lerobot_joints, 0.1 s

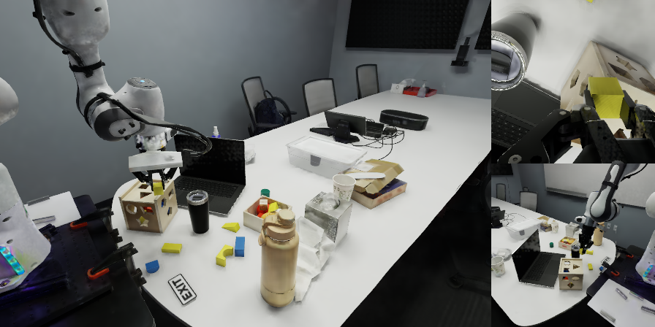R joints -47 16 51 -162 2 176 -68, 370 93 198, 5 23 -97, -92 38 4, 30. Camera 118 -656 629, 58 69 -44, 76 -64 -2
{"j1.pos": -46.8, "j2.pos": 15.9, "j3.pos": 50.8, "j4.pos": -162.1, "j5.pos": 2.1, "j6.pos": 176.4, "j7.pos": -68.3, "grip.pos": 34}

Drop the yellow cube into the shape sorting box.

{"j1.pos": -31.3, "j2.pos": 13.3, "j3.pos": 44.9, "j4.pos": -162.7, "j5.pos": 7.9, "j6.pos": 182.1, "j7.pos": -55.6, "grip.pos": 0}
